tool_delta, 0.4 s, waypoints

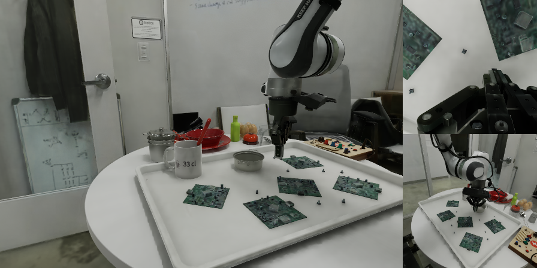R 222 232 651, 0 100 -1, -57 -1 -82, 2. Camera 305, 0 25 97, 100 2 0

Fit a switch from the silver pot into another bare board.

R529508520501500467498
